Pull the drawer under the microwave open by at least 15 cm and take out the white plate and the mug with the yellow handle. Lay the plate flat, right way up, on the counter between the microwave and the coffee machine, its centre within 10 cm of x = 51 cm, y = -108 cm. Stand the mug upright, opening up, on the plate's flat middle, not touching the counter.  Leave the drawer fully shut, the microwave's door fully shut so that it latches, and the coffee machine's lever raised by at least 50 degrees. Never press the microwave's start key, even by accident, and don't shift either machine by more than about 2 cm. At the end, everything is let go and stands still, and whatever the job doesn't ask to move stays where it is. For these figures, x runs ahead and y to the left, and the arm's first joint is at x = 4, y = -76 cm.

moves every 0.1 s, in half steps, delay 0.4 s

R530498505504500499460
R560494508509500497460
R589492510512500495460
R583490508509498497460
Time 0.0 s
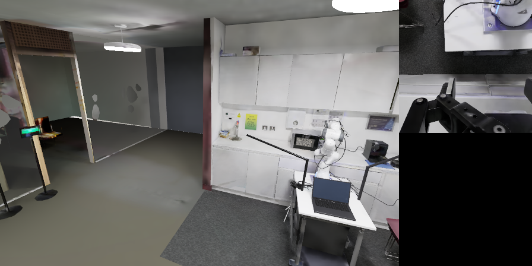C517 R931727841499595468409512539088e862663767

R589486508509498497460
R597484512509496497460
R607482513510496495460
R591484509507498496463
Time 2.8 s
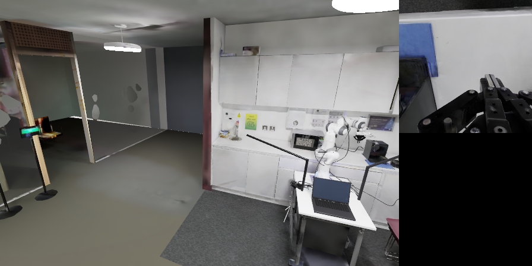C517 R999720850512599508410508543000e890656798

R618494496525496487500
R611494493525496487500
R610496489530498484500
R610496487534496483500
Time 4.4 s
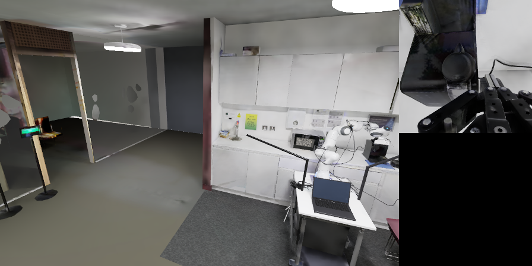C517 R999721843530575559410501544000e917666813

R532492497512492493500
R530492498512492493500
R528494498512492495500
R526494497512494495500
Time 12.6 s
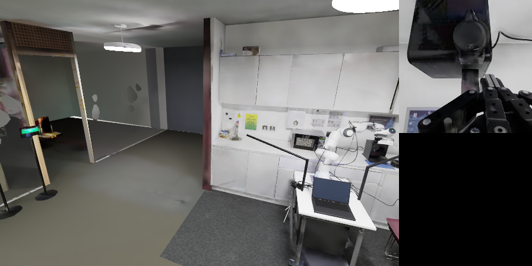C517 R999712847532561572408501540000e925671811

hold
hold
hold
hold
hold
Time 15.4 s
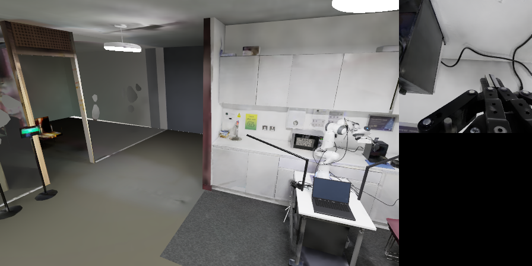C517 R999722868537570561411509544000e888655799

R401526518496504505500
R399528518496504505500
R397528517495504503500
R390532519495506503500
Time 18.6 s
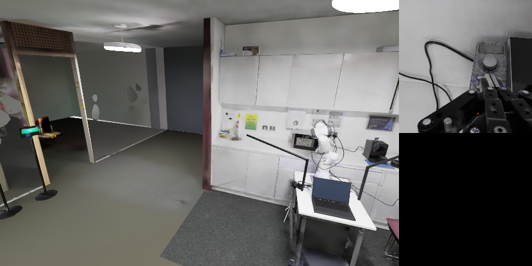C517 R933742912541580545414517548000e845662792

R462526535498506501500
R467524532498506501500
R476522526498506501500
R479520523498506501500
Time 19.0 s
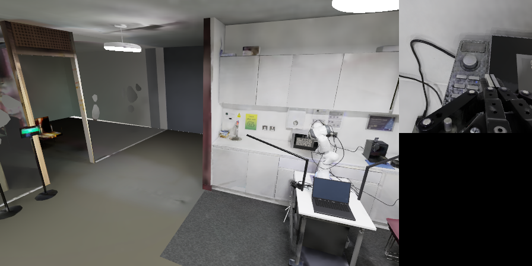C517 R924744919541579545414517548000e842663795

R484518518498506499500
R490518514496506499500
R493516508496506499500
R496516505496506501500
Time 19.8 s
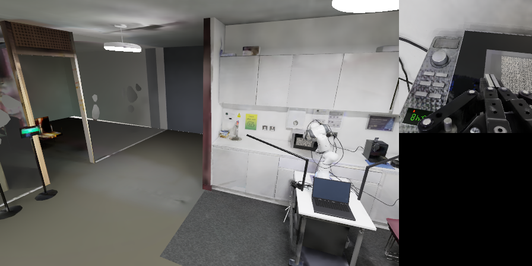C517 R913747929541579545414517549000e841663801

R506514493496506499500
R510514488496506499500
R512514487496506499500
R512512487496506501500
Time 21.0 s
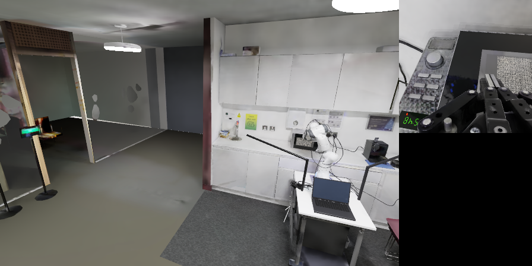C517 R912749931542580543415517550000e841663803

hold
hold
hold
hold
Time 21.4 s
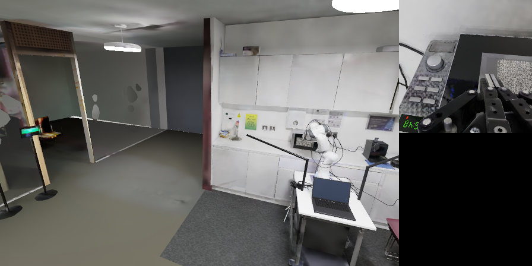C517 R912749931542580542416517551000e841663803

hold
hold
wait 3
R507500511
R516500522
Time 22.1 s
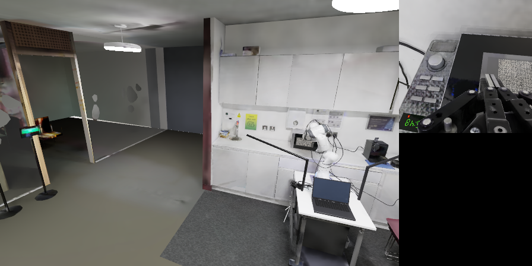C517 R912749930542580542416518551000e840664803

R524500532
R527500543
R524500551501496502500
R521500554503496503500
R516500557505494506500
R512498558505494506500
R509496555507494504500
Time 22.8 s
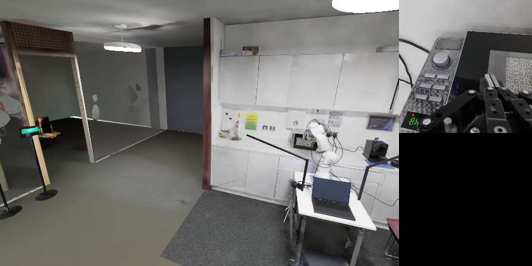C517 R916749932544580541417520552000e841664806

R505496552507496504500
R504492549507496504500
R505488552509496505500
R507484554509494505500
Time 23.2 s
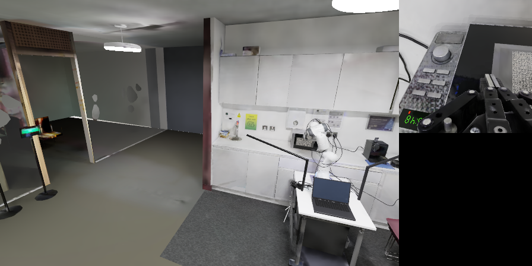C517 R919750936544581539417521551000e844663811

R506484556509494505500
R505482554509494505500
R502482551511494505500
R501480546511494505500
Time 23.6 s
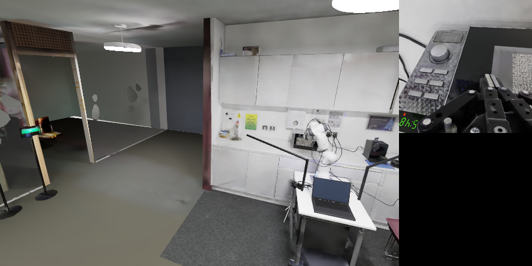C517 R920751938545581538417522551000e846663814

R498480541511494505500
R498478541511494505500
R498478541511494505500
R498478541511494505500
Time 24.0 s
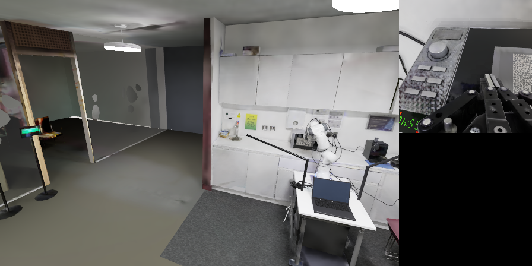C517 R921752939545581538417522551000e847662816

R498478541511494505500
R498478541511494505500
R477478520511494505500
R457478498511494505500
R438480475511494505500
R445488473509496505500
R441498459508496500500
R437502454507498498500
R428504447509498498500
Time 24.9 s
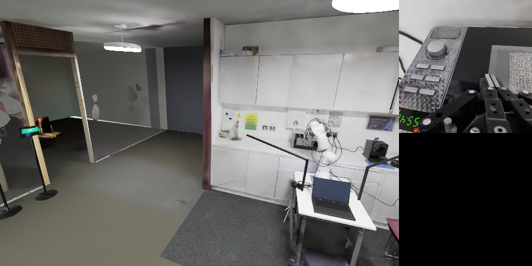C517 R919750939543581540416520551000e847662814

R419506449511498497500
R414510451515496498500
R413512455518496497500
R440506470516496496500
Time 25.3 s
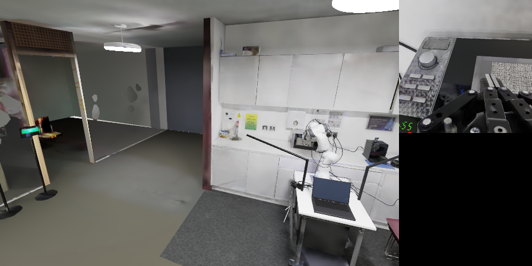C517 R910751934542581542415518550000e842663806

R443508473516496496500
R438510475517496499500
R422518475519496499500
R435514481517496499500
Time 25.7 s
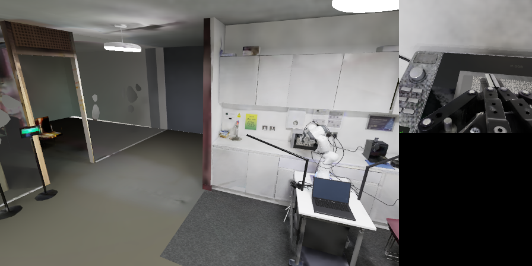C517 R896754927542579545415517549000e835666796

R432514477515496498500
R430512477518496497500
R418516475520494497500
R437510481517496499500
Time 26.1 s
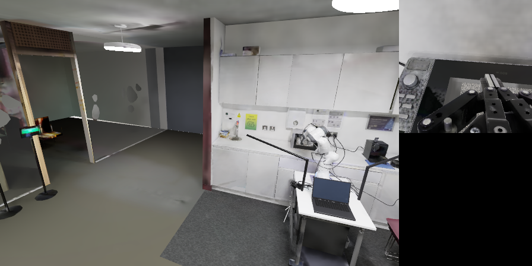C517 R887757923542576549414515549000e831670788

R434510478517496499500
R432510477517494499500
R418514475517494499500
R435510481515494498500
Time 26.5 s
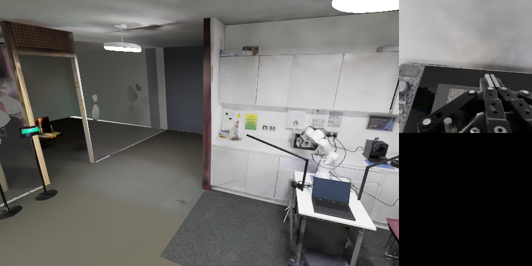C517 R877760920542574553414514549000e828674781

R432508477517494499500
R428510476517494499500
R416514475519494499500
R433508480517494499500
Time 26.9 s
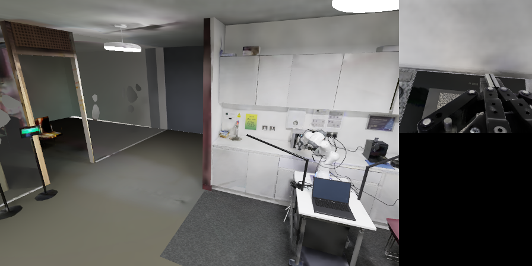C517 R867763916542571557413513548000e825679774

R431508479517494499500
R428508476517494499500
R416514473516494501500e490574430
R432508477513494500500e492562443
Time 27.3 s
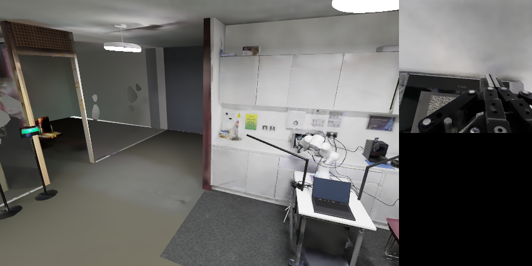C517 R856766912542567561413511547000e823685767

R427510478513496498500
R420514480515496498500
R410520479515496500500
R407534483516494501500
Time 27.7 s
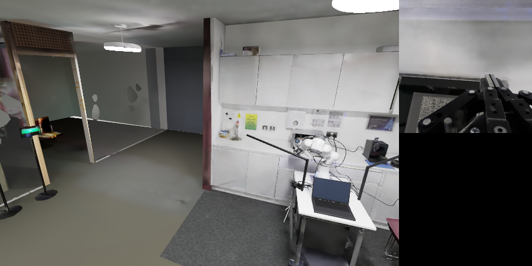C517 R847769909541563566412509546000e821692759

R410544486519494499500
R423546492517494499500
R434556503519492499500
R442564514519492499500
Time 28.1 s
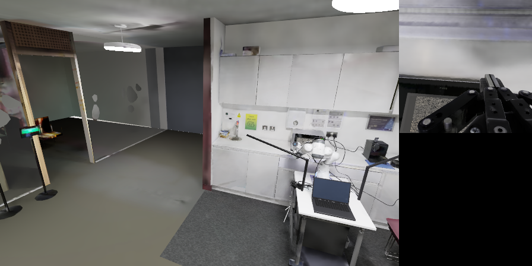C517 R837773905541558570411508545000e820701752

R446566521521492500500
R455546524516492501500
R458538527516492503500
R459534525514490502500
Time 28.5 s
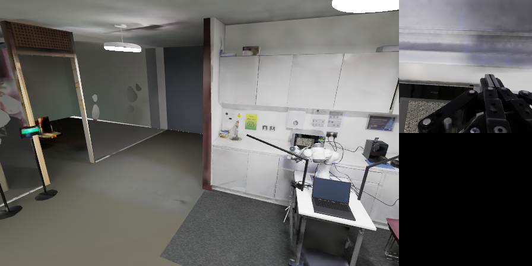C517 R828782903540553575410506544000e818711748

R458534523513490504500
R458532521511490505500
R459524519511490505500
R459518517509490505500
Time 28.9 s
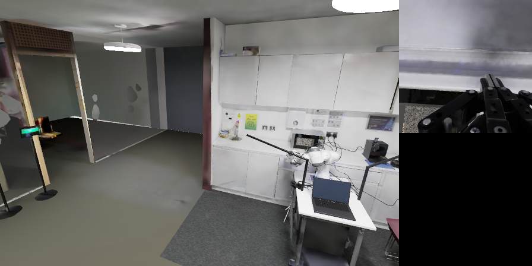C517 R826791904541547578410506544000e814722749

R460516515509488505500
R461516513508488507500
R461516511508490507500
R461516511507490506500
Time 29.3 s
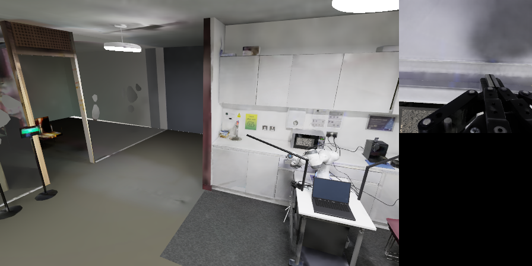C517 R824796906541544580410505544000e812729750

R461508511507490506500
R464504510504490507500
R464500508504490507500
R465500506502490507500
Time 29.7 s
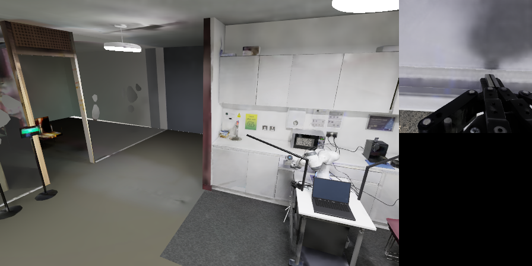C517 R824799907541541581410504543000e812733750

R465500506502490507500
R465500506502490507500
R472500504500492506500
R482500503
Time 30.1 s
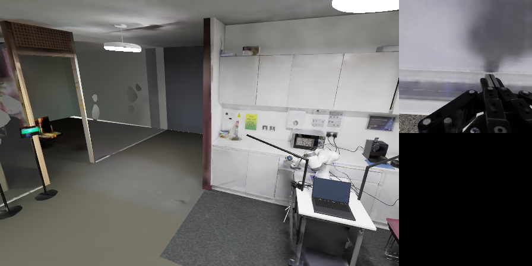C517 R823800907541540582410504543000e812735750

R491500502
hold
hold
hold
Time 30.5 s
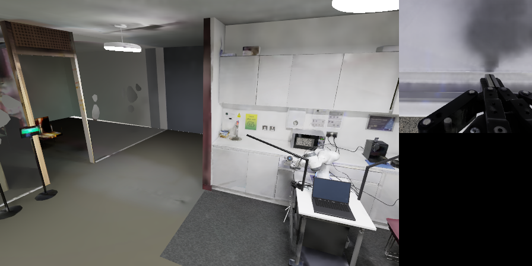C517 R820800908537540584408500540000e812735750

R501500496
R501500496
R501502496
R501500496
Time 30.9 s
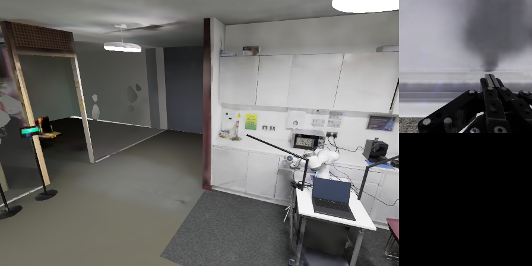C517 R819800909536540584408500539000e811735751

hold
hold
hold
R502498499
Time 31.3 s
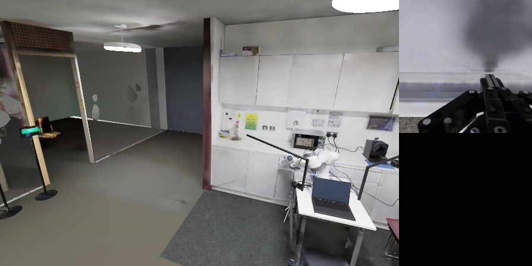C517 R819800908536540584408501539000e811735751

R502496499
hold
hold
hold
